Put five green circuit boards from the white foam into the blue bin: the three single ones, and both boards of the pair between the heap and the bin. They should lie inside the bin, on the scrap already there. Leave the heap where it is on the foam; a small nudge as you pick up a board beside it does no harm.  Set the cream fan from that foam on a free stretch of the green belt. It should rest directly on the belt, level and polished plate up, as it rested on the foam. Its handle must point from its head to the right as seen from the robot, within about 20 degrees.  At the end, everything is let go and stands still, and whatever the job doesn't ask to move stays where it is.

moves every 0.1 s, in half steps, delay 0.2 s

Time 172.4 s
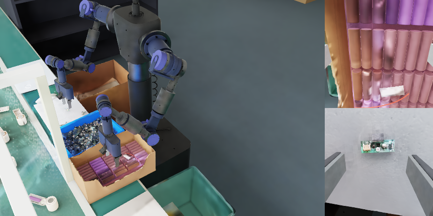C539 R340826654496600497426499567057e368793725 L436802512500600497439502579089e485788542

hold
R495504494501490498500
R490508490503482500500
R491506491502486501500
R496508495
R498514499
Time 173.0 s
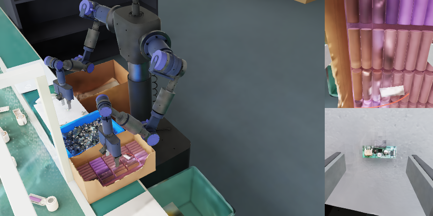C539 R339826652497600498421499561057e366793724 L436802512500600497439502579089e485788542

R500514500
R500512500
R500512500
R499512502
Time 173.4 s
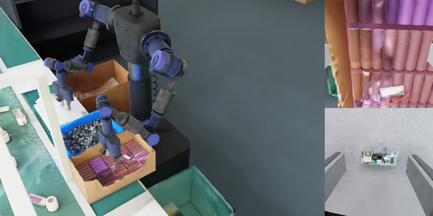C539 R339828651496600497420499560057e366793725 L436802512500600497439502579089e485788542

R500510500
R500508500
R500508500
R500506500
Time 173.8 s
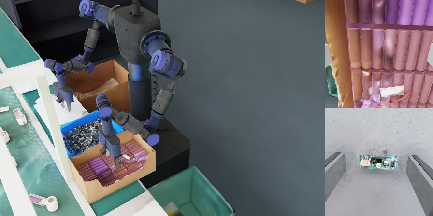C539 R339831651496600497420499560057e367793726 L436802512500600497439502579089e485788542

R500506500
R500506500
R500506500
R500500500
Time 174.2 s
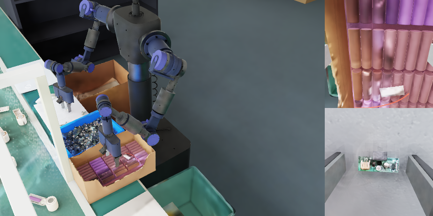C539 R339832651496600497420499560057e367793726 L436802512500600497439502579089e485788542

R500500500
R505502503
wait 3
R500502500
R500502500500500500495
R500502500500500500495
R500502500500500500491
R499500502500500500491
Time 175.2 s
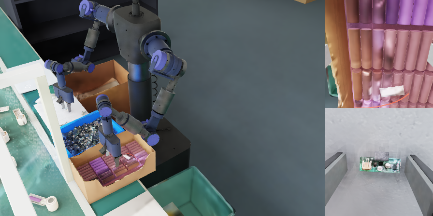C539 R339832651496600497419499559054e367793726 L436802512500600497439502579089e485788542

R499500502500500500491
R499502502500500500491
R499502502502500501491
R499500502502500501491
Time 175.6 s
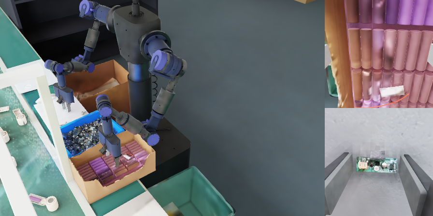C539 R339832651497600496419500559042e367793726 L436802512500600497439502579089e485788542

R497500500500502500491
R497502500500502500495
R499502502500500500495
R499500502500500500495
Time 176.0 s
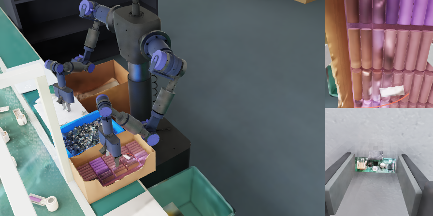C539 R339832651497600496419499559039e367793726 L436802512500600497439502579089e485788542

R499500502502500501506
hold
hold
hold
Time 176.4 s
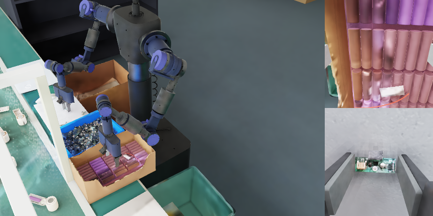C539 R339832651496600497419499559039e367793726 L436802512500600497439502579089e485788542

hold
R500490500
R501476496
R512460484500506497500
R518448471498512496500
R530438455498512496500
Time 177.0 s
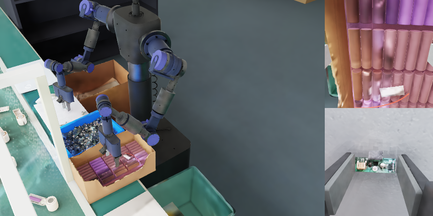C539 R339829651497600498420498560039e367792724 L436802512500600497439502579089e485788542

R538432443497512498500
R541432436495512497500
R544436435498512496500
R545436434498514496500
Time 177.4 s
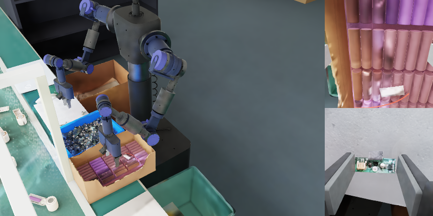C539 R346816641499600496426502567039e369787711 L436802512500600497439502579089e485788542

R546438432498512496500e501456437
R549440431498512496500e496454440
R546440432497512498500
R547442430498510496500
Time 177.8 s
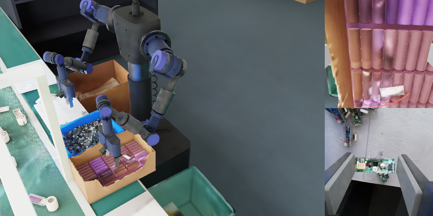C539 R356803627502600495434505575039e372778697 L436802512500600497439502579089e485788542

R550442430498510496500
R547442430497512498500e498444447
R550442430498512496500e493440451
R547442430498512496500
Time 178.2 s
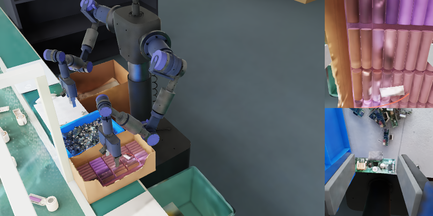C539 R366791612504600494442508581039e375766684 L436802512500600497439502579089e485788542

R548444429495512497500
R544452438497512498500
R537458448498512496500e489444467
R518476471
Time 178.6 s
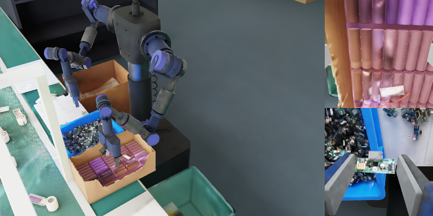C539 R376780598506599491451511586039e376754674 L436802512500600497439502579089e485788542

R503492492
hold
hold
R504514491500504500500e504502501
